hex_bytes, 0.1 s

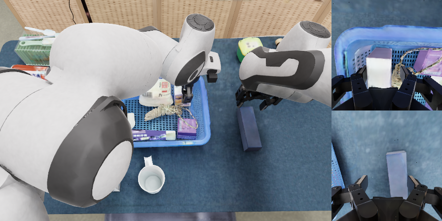R 285 726 365, -13 99 -7, 99 12 -7, 70. L 66 758 434, -5 100 -2, 5 -1 -100, 58. Camera 846, 0 90 43, 100 0 0

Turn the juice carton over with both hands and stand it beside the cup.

7D17D27B08637A987F2C47FE80680480E7FC7FDCAC
